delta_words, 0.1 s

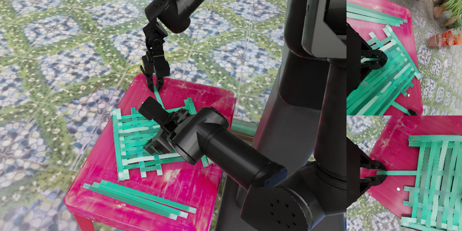R -66 749 823, -1 100 0, -96 -1 -28, 13. L -75 741 526, -53 81 26, 46 1 89, 0. Camera 767, 1 74 67, 100 -1 0

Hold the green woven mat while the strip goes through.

R right 7 near 22 tipaway 0 close 13 L right 4 down 2 away 1 tipright 1
